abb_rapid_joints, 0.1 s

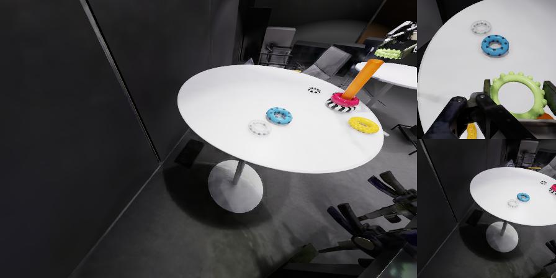R joints -32 30 -13 -97 53 89 44, 542 -235 229, 23 79 -57, 96 -30 -2, 64. Camera 351 492 328, 62 -30 -73, -43 -90 1
MoveAbsJ [-31.9,29.7,-13.0,-97.4,53.0,89.4,44.2], vmax, fine, tool0;
g_MoveTo 63.9;

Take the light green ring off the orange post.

MoveAbsJ [-27.5,18.6,-12.8,-120.4,55.1,101.2,36.8], vmax, fine, tool0;
g_MoveTo 45.1;
